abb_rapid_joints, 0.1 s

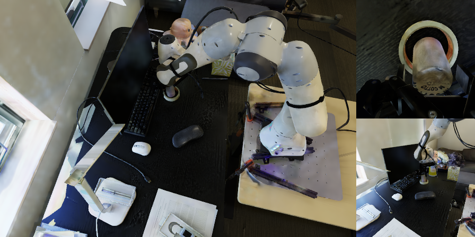R joints 3 34 -21 -114 21 145 0, 577 -183 62, 0 0 -100, 50 86 0, 72. Camera 377 529 1102, 9 -45 -89, -98 -21 1
MoveAbsJ [3.2,34.2,-20.6,-114.4,21.0,145.4,-0.3], vmax, fine, tool0;
g_MoveTo 72.1;

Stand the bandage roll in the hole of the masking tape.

MoveAbsJ [3.5,33.0,-21.1,-114.7,20.4,144.4,0.1], vmax, fine, tool0;
g_MoveTo 72.2;
